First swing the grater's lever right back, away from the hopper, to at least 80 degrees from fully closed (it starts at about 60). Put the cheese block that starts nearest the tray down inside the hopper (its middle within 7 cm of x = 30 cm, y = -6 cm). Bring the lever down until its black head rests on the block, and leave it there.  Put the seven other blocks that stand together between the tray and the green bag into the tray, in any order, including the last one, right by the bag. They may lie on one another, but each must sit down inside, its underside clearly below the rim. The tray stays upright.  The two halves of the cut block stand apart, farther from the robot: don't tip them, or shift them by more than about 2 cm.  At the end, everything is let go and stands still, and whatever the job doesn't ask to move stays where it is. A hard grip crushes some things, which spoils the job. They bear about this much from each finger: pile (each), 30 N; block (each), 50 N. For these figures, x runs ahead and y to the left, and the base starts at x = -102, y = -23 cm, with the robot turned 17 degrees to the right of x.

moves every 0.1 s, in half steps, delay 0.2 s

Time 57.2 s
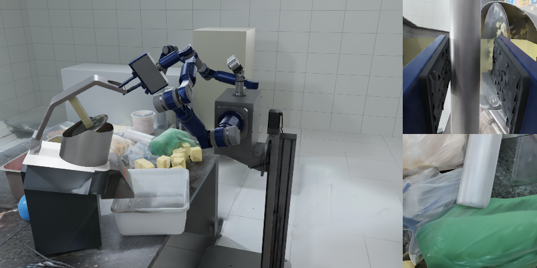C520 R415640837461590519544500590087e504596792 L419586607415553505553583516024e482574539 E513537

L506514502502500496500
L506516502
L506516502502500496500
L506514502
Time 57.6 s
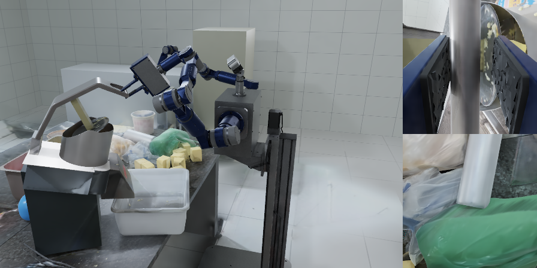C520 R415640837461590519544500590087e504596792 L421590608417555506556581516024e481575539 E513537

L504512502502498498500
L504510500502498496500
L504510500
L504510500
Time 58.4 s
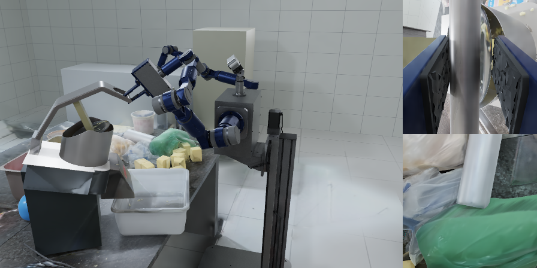C520 R415640837461590519544500590087e504596792 L422594608419558506558579518024e481576539 E513537

L502506502
L502506502500500498500
L504506500
L502506500502500498500
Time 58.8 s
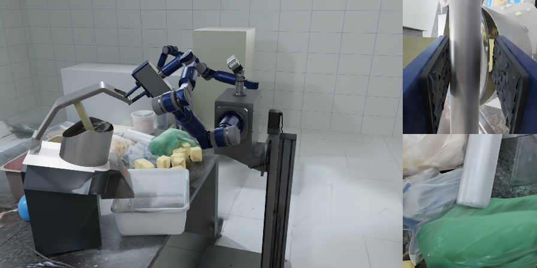C520 R415640837461590519544500590087e504596792 L423596609420559506559578518024e481576538 E513537

L502508502
L504508500
L502506500500500498500
hold
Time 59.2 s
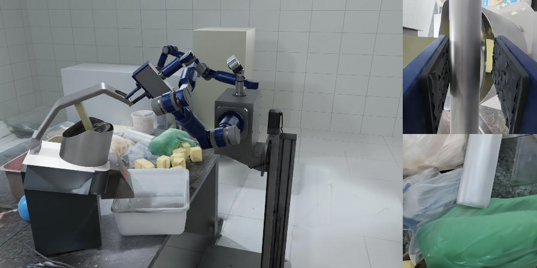C520 R415640837461590519544500590087e504596792 L424598608420560507560578519024e480576538 E513537

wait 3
L500502500
L502506502502500498500
L502506502
L502506502
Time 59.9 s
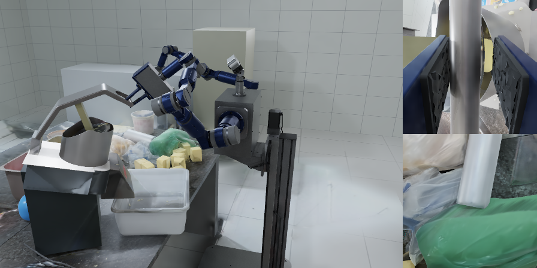C520 R415640837461590519544500590087e504596792 L424599609421561507561577519024e480577538 E513537

L502506502
L502506502500500498500
L502506502
L502508500502500498500
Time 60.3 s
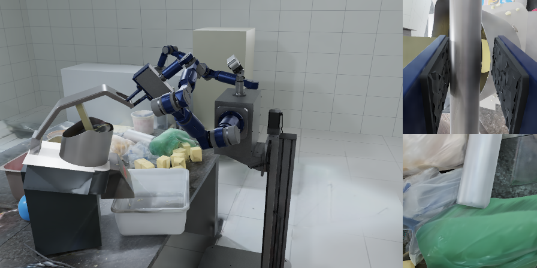C520 R415640837461590519544500590087e504596792 L424600609422562507562576519024e480577538 E513537

L502508500
L502506500
L502506502500500498500
L500506502
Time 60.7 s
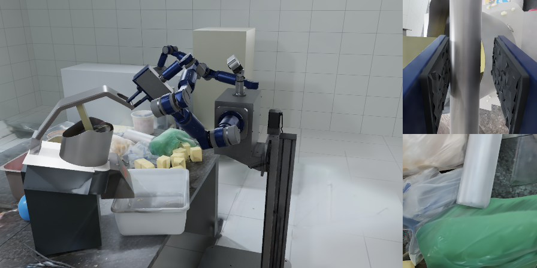C520 R415640837461590519544500590087e504596792 L425602609422562507562576520024e480578538 E513537

L500506500
L502508500502500498500
L502506502
L502506502
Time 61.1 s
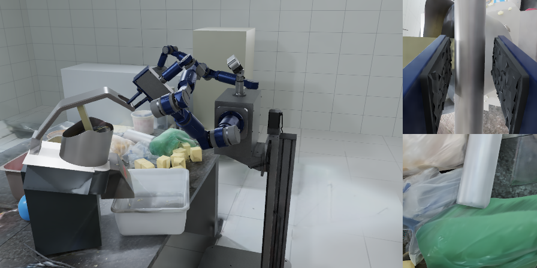C520 R415640837461590519544500590087e504596792 L425603609423563508563575520024e479578537 E513537

L502508500500500498500
L502506500
L502506502
L502508502502500498500
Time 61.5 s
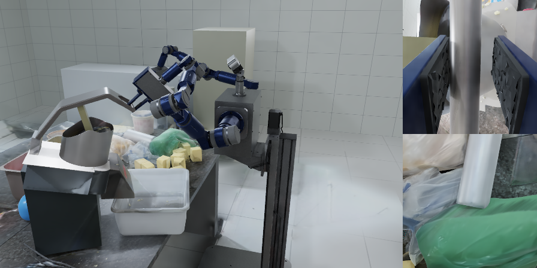C520 R415640837461590519544500590087e504596792 L425604609424564508564574520024e479578537 E513537

L502508500
L502508500
L502508502500500498500
L502506500
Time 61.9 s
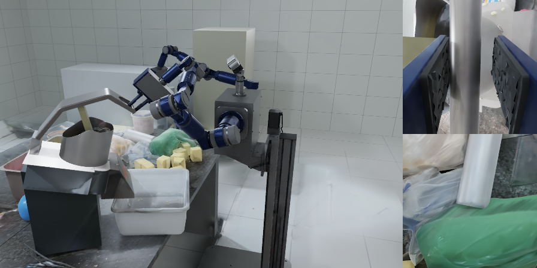C520 R415640837461590519544500590087e504596792 L426606609424565508565573521024e479579537 E513537

L502508500500500498500
L502508502
L502508502502500496500
L502508500
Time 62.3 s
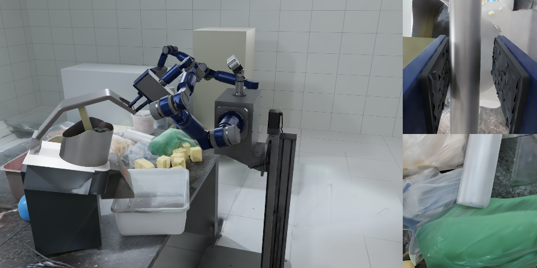C520 R415640837461590519544500590087e504596792 L426607609425565508565573520024e479579537 E513537

L500500500
L500500500
hold
hold
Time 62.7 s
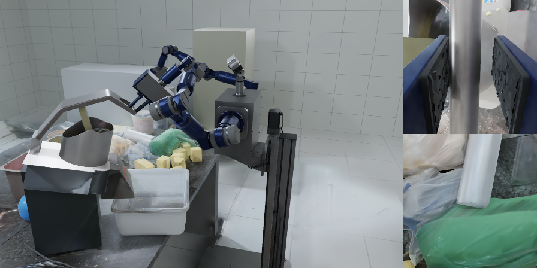C520 R415640837461590519544500590087e504596792 L426607610425566509566572521024e478580536 E513537

L500498500498500502526
L500494502498500504526
L530468498500500502508
L560444492
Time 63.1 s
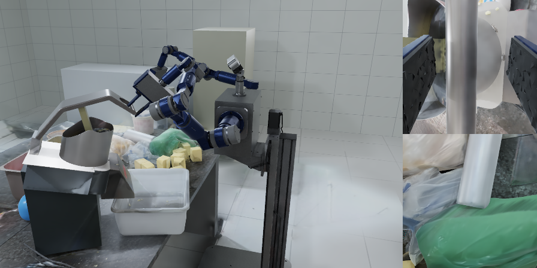C520 R415640837461590519544500590087e504596792 L426608610425566509566572520050e480578537 E513537

L568438492
L568438492
L568438492
L568440492
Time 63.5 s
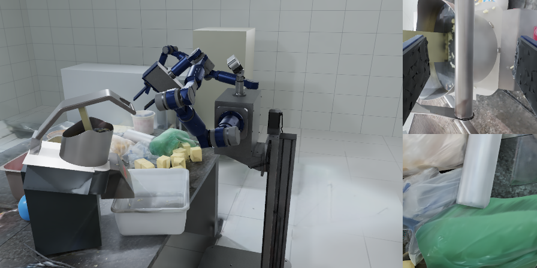C520 R415640838461590519544500590087e504596792 L439596608425566509566572521052e486573538 E513537

L540466496
L510492499
hold
hold
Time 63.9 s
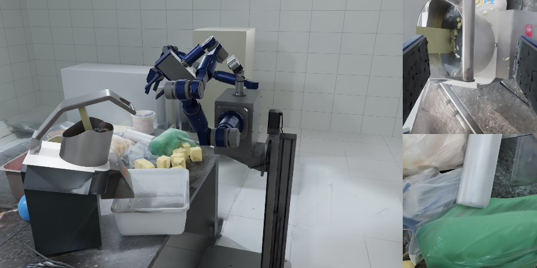C520 R415640838461590519544500590087e504596792 L448587607425565509565573521052e492568539 E513537

B499506502
B498510505
B497515507
B497518508
B496519508
B496519508
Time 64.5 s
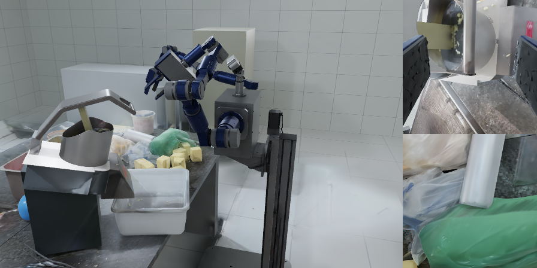C520 R413640834461590519543500590087e503596789 L449587603425565509565573522052e492568536 E513537

B496519509
B496518509
B496518509
B496518509
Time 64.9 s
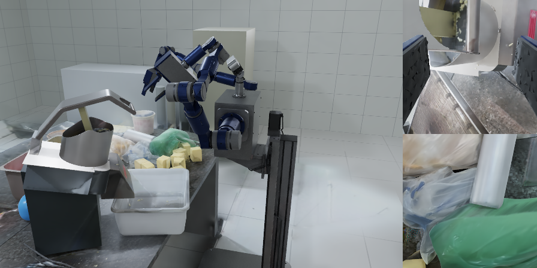C520 R409640826461590518541500591087e500596783 L449587597424565507565573523052e494568530 E513537

B496518508
B496519508
B496519509
B496519509
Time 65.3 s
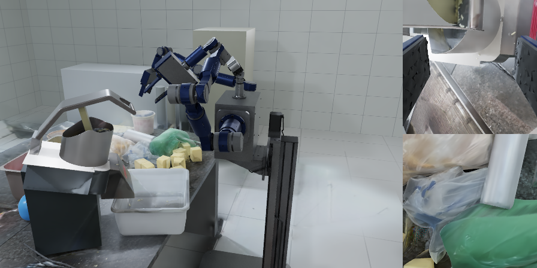C520 R406640819460590518540500592087e497596777 L450587590424565506564573524052e496568524 E513537

B495518509
B495518508
B496518508
B496518508
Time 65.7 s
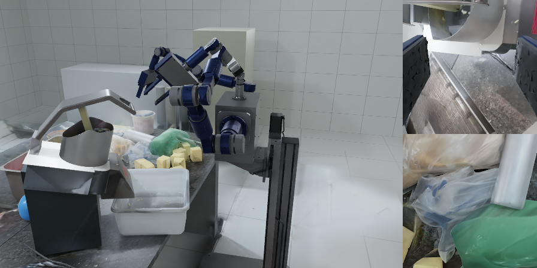C520 R403640811460590517538500592087e495596771 L451587583424565505564573525052e498568518 E513537

B496519509
B496519509
B496519509
B496519509
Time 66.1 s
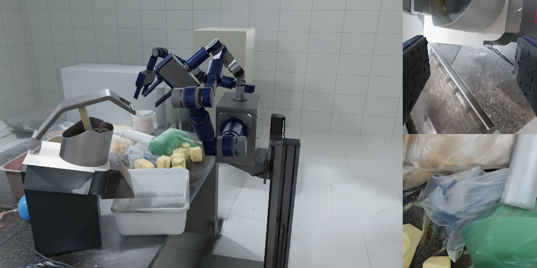C520 R400640803460590516537500593087e493596765 L452587576424565503564573526052e500568512 E513537

B496518508
B496518508
B496518508
B496518509
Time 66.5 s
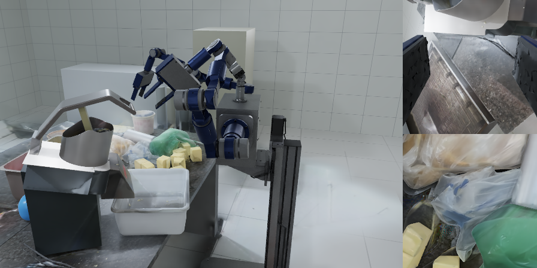C520 R397640794459590515535500594087e490596758 L453587569424565502563573527052e503568505 E513537

B496519509
B496519509
B496519509
B496519508
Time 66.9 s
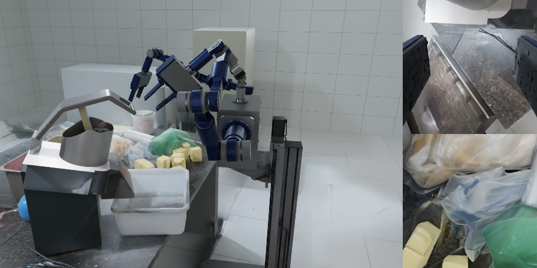C520 R395640788459590515533500594087e489596753 L454587563424565501563573528052e505568500 E513537

B496518508
B496518509
B495518509
B495518509
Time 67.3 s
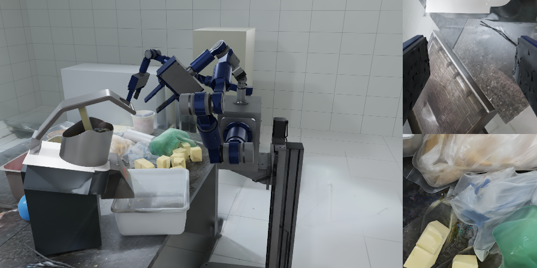C520 R392640779459590514531500595087e487596746 L456587555424565499562573529052e508568494 E513537

B496519509
B496519508
B496519508
B496519509
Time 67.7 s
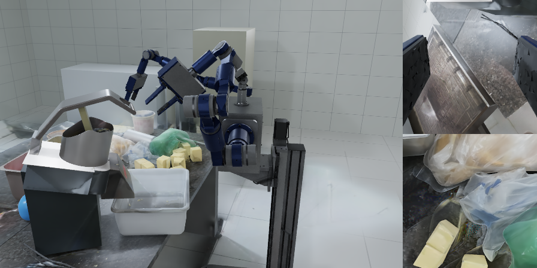C520 R390640772459590513530500595087e485596741 L457587549424565498562573530052e510568488 E513537

B496519509
B496518509
B496518509
B496518508
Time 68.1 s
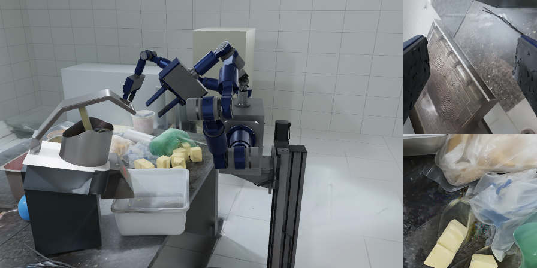C520 R388640764458590513528500596087e483596734 L459587542424565497561573531052e513568483 E513537

B496518508
B496519509
B496519509
B496519509
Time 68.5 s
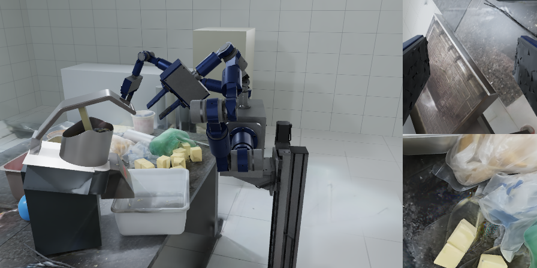C520 R386640756458590512527500596087e482596728 L460587536424565496561573532052e515568477 E513537

B496519509
B496519508
B496518508
B496518508
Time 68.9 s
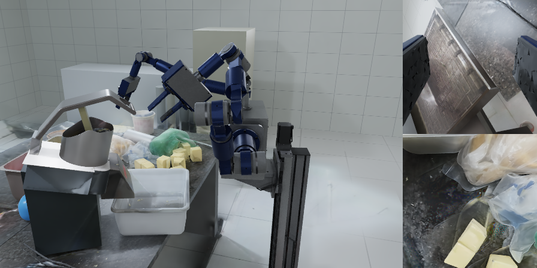C520 R383640748458590511525500597087e480596722 L462587529424565494560573534052e518568471 E513537

B497513506
B498509504
hold
hold
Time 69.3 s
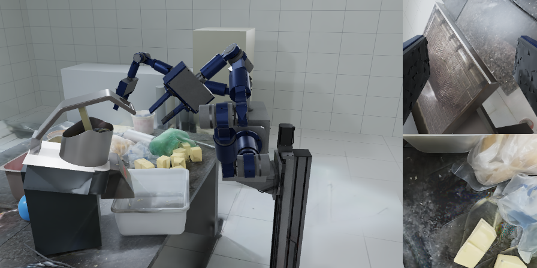C520 R382640742458590511524500597087e479596717 L464587524424565493559573534052e520568467 E513537

hold
E316525
E316525
E363508
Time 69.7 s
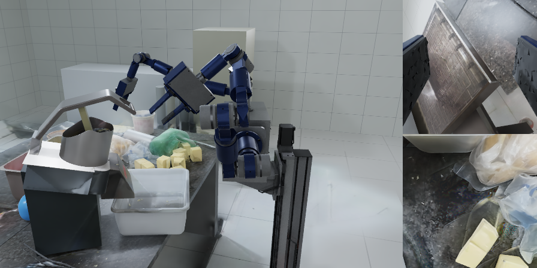C520 R382640741458590511523500597087e479596716 L464587523424565493559573534052e521568466 E504538

E433501
E484500
hold
hold
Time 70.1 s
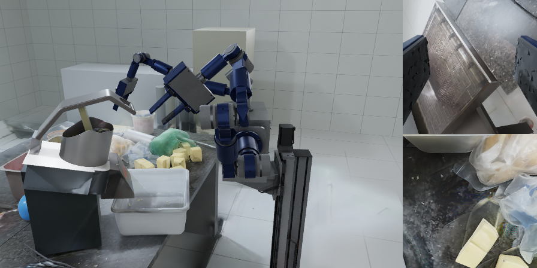C520 R382640741458590511523500597087e479596716 L464587523424565493559573534052e521568466 E476542

R501502502e501498502
R503510505503500496500e502498504
R506520511504500495500e503496505
R508530516507500492500e506494511
R513538520509498491500e507492514
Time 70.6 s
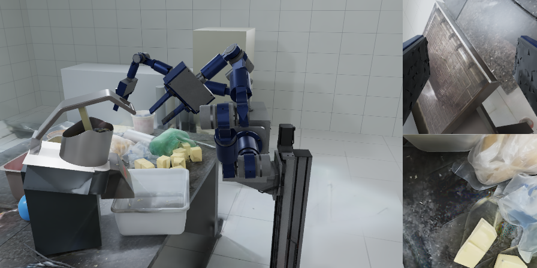C520 R382643742459591512523498597087e479595717 L464587523424565493559573534052e521568466 E476542

R517546520511498490500e513488525
R523554522512496489500e518484529
R529562530513494486500e514488527
R534566530515494485500e511490521
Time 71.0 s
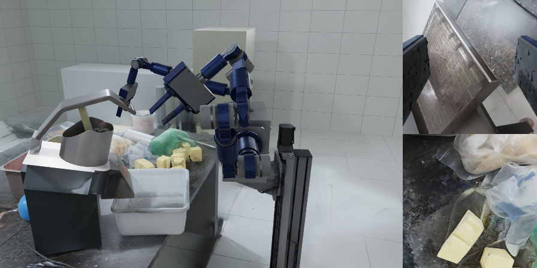C520 R386653747467592519521487597087e481594720 L464587523425565493560573534052e521568466 E476542

R539570527515492485500e514484522
R547574525514490484500e516484526
R551576520514488484500e517484527
R557580513512486485500e519484528
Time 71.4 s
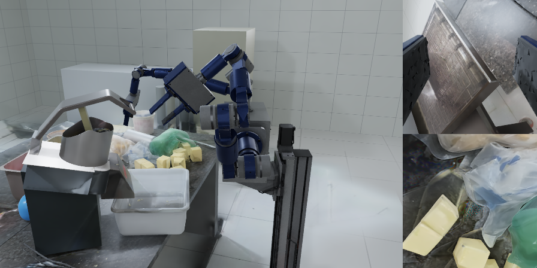C520 R395668752476593527512475596087e484591725 L464587523425565493560573534052e521569466 E476542

R564580509510484485500e520482530
R569578502509480486500e523482531
R572576491504478486500e523484531
R578574481502478487500e523486531
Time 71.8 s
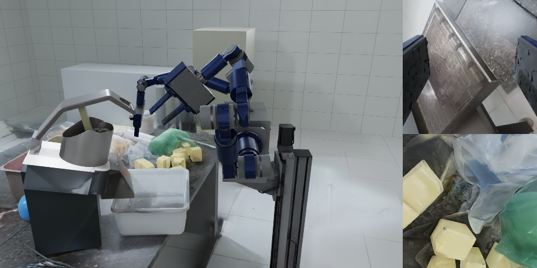C520 R408686753483593532497467594087e488588731 L464587523425565493560573534052e521569466 E476542

R583572472501476488500e522488529
R584568462496476488500e522490529
R585562455493476490500e521490527
R587556447491476491500e522490525
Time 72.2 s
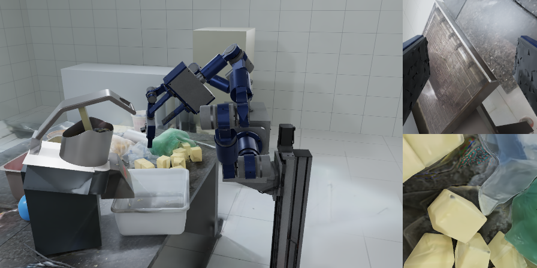C520 R426701747486595529477468592087e494586737 L464587523425565493560573534052e521569466 E476542

R586548444489478492500e519492524
R584540440489478492500e518494522
R581534439487480493500e517496520
R577528439486484494500e515496519
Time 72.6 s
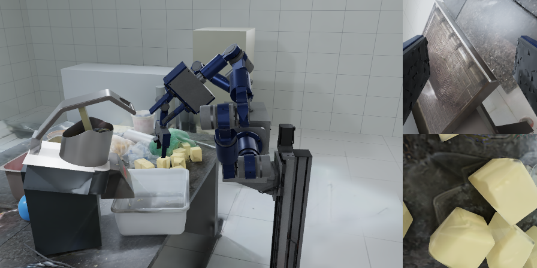C520 R445712735488597520459477588087e498584742 L464587523425565493560573534052e521569466 E476542

R568520444486486496500e514496518
R557514450489488497500e510498515
R547510460492490497500e507498510
R534506471492492497500e505498509
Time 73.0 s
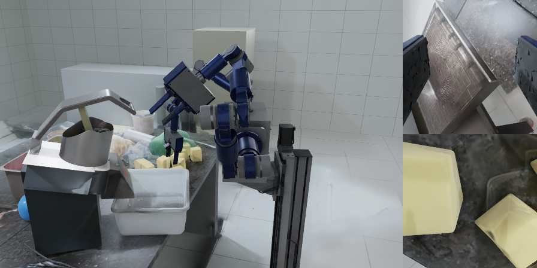C520 R460717723490599509449487585087e502583745 L464587523425565493560573534052e521569466 E476542

R518502483495496498500e503498505
R504502495e497500504
hold
hold
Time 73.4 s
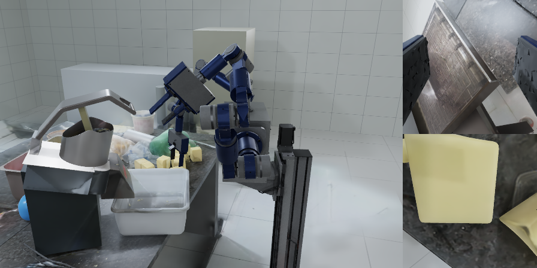C520 R464717719491599505445491583087e503583746 L464587523425565493560573534052e521569466 E476542

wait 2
R504512500
R508524498500498500500
R509528500
R507528501500496500500
R509528500
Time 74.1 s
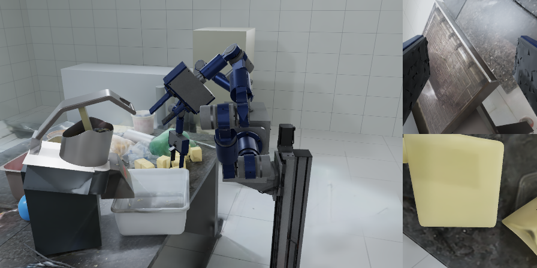C520 R465720719490599504445491583087e501584745 L464587523425565493560573534052e521569466 E476542

R509528500500496500500
R504520500
R500520500
R498526501
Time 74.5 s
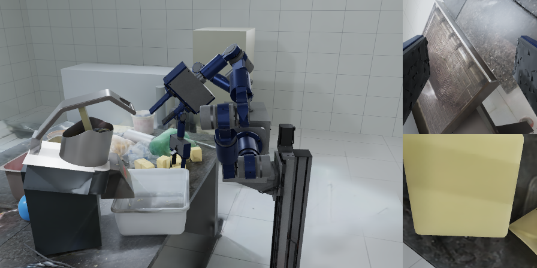C520 R467726719490599504443491581087e498587743 L464587523425565493560573534052e521569466 E476542

R498528501
R498530501
R498530501
R498528501
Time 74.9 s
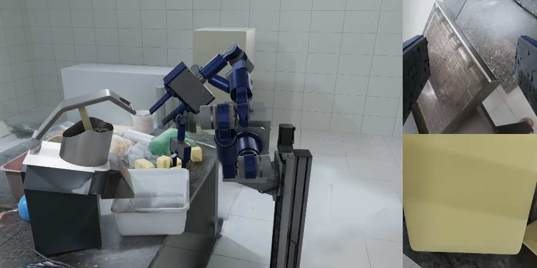C520 R467731718491599504442491581087e495590742 L464587523425565493560573534052e521569466 E476542

R500520500
R500510500502500499495
R500504500500500500495
R500502500500500500491
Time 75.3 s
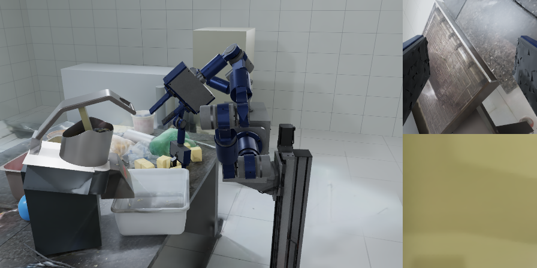C520 R466735718491599504442491581084e492593740 L464587523425565493560573534052e521569466 E476542

R500502500500500500491
R500502500500500500491
R500500500500500500491
R500500500500500500491
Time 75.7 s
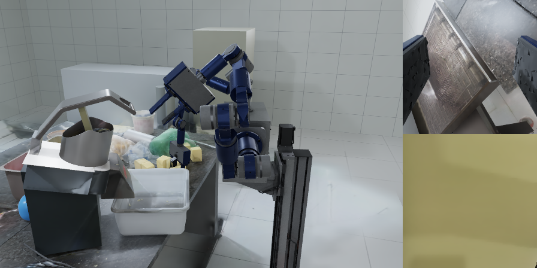C520 R466735719490599504442491581074e491593740 L464587523425565493560573534052e521569466 E476542

R498502501500500500491
R500502500500500500491
R500502500500500500491
R500500500500500500495
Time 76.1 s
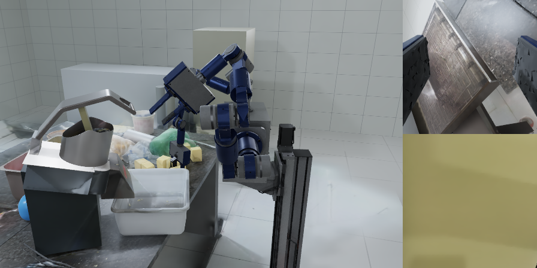C520 R466735719490599504443491581070e491593740 L464587523425565493560573534052e521569466 E476542

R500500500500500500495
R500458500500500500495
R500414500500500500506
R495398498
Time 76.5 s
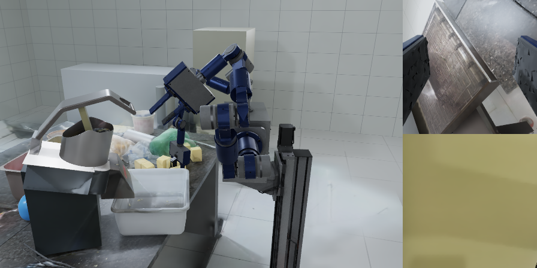C520 R467729719492600505442491581071e497589742 L464588523425565493560573534052e521569466 E476542

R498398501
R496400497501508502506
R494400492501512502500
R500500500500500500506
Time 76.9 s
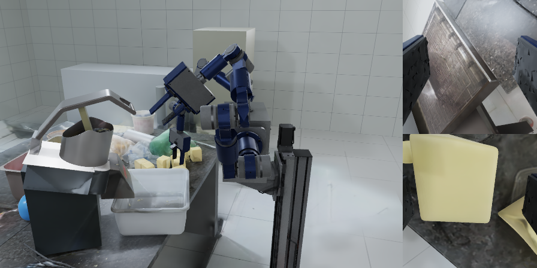C520 R466710719491599506444490582066e507581747 L464588523425565493560573534052e521569466 E476542

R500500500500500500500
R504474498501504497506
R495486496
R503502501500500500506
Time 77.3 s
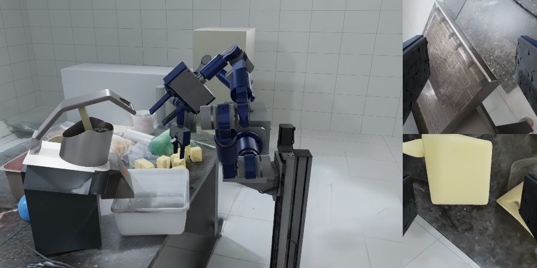C520 R466704718490599505446490584061e511577748 L464588523425565493560573534052e521569466 E476542

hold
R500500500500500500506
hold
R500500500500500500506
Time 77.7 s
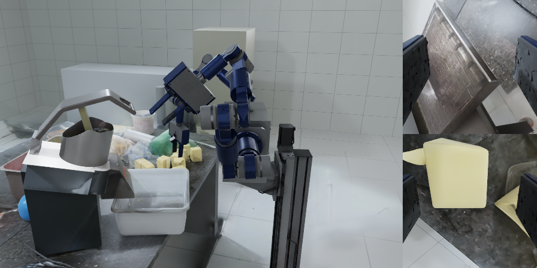C520 R466704718491599506446490584057e512577748 L464588523425565493560573534052e521569466 E476542

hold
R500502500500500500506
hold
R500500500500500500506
